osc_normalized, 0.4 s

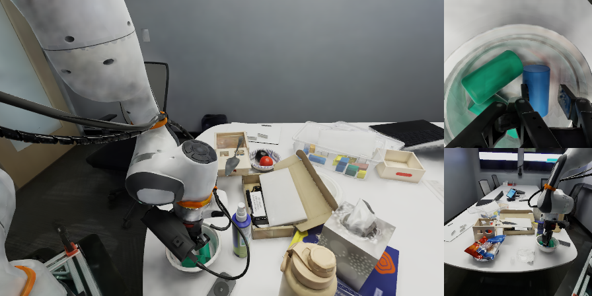R 306 30 44, -10 22 -97, -11 97 23, 39. Camera 134 -337 602, 57 63 -54, 72 -69 -5

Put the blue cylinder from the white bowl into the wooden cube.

[0.000, 0.006, -0.033, -0.002, 0.002, -0.004, 0.13]
